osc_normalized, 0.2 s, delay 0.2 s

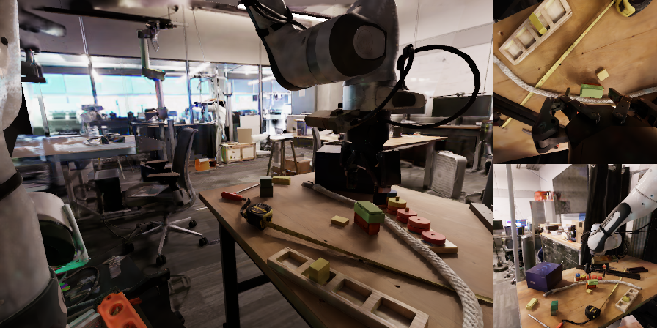R 545 -101 83, 4 -1 -100, 54 84 2, 84. Camera 71 -308 258, 62 75 -21, 77 -64 -3

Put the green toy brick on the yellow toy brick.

[-0.001, 0.002, -0.008, 0.001, 0.005, 0.001, -0.99]
